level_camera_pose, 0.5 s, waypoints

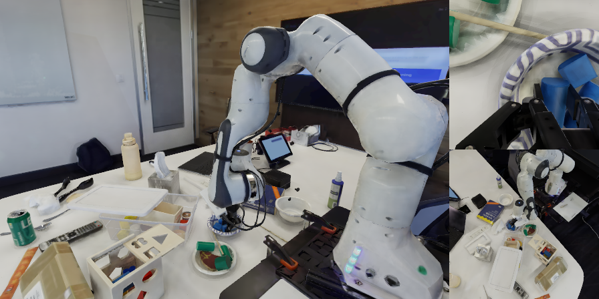R 22 610 807, -9 98 15, -50 -18 85, 30. Camera 635, 1 33 94, 100 -3 0
R506653452491598515450482585030

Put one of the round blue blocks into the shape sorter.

R506652452492599515450483585000
